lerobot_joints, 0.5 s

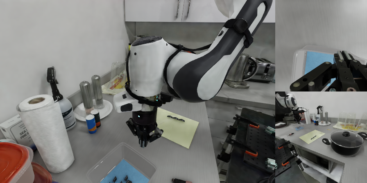R joints 14 30 27 -118 -23 142 -43, 446 380 117, 0 -1 -100, -99 -16 0, 6. Camera 259 645 495, 56 -69 -47, -77 -63 1
{"j1.pos": 13.6, "j2.pos": 29.7, "j3.pos": 26.5, "j4.pos": -118.2, "j5.pos": -23.0, "j6.pos": 142.4, "j7.pos": -43.4, "grip.pos": 6}

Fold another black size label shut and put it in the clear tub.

{"j1.pos": 22.1, "j2.pos": 43.0, "j3.pos": 23.7, "j4.pos": -99.4, "j5.pos": -24.9, "j6.pos": 136.7, "j7.pos": -40.2, "grip.pos": 0}
